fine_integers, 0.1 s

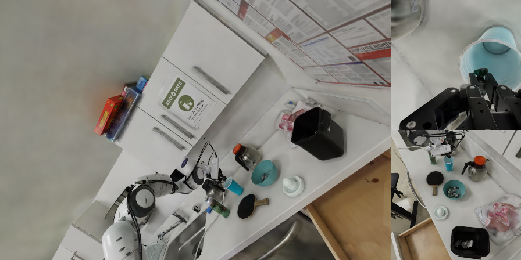R 709 258 157, 35 21 -91, -94 8 -34, 17. Camera 108 -664 597, 66 75 -7, 40 -43 -81
70932,25790,15654,-18852,19720,-1341,1651

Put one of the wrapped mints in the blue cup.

70511,26353,13378,-19152,20546,-1285,33
